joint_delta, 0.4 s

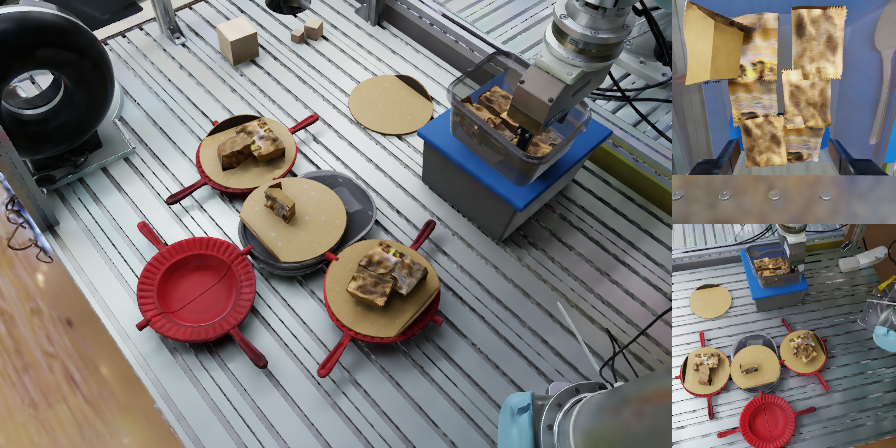R joints -42 -99 106 -97 -90 -43, 382 -196 171, 0 -1 -100, 3 -100 1, 79. Camera 141 399 729, 44 -39 -81, -65 -76 2

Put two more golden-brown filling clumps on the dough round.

R501502508490499501501
